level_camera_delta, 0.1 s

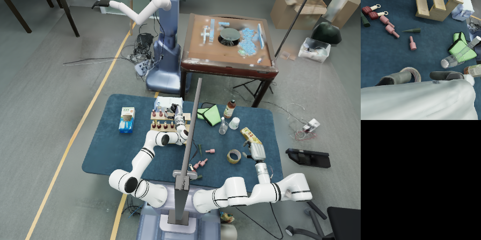R 425 1100 485, -51 75 42, 16 -39 91, 33, tips -3 98 124, -12 129 143, -19 82 91, -37 86 78, -52 84 64. L -83 1117 776, -91 27 31, 35 11 93, 13, tips -29 96 110, -25 110 150, -7 83 92, 3 93 75, 22 92 73. Camera 1327, 2 84 54, 100 -2 0

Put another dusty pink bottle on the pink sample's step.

R500500500500500500498t500500500i500500500 L500500500500500500513t499499504i499503502
